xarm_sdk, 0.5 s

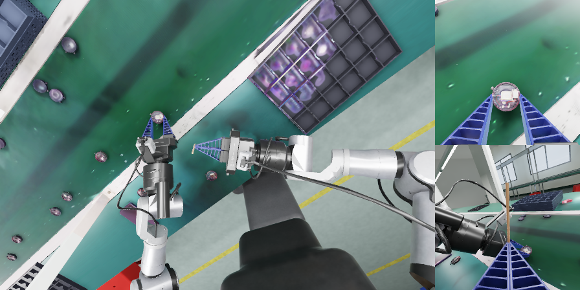R 323 105 170, 49 87 4, 85 -46 -26, 2. L 408 225 25, 75 -20 -63, -26 -97 0, 41. Camera 536 -40 706, -39 16 -91, -38 -93 0
right.set_servo_cartesian([323.2, 105.0, 169.8, -82.1, -74.6, -36.9])
right.set_gripper_position(19)
left.set_servo_cartesian([407.6, 224.8, 25.3, 180.0, -50.7, -14.9])
left.set_gripper_position(340)

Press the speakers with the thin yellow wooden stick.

right.set_servo_cartesian([323.2, 104.9, 169.6, -82.1, -74.6, -36.9])
right.set_gripper_position(0)
left.set_servo_cartesian([409.1, 228.2, 9.6, 179.6, -50.3, -13.5])
left.set_gripper_position(186)
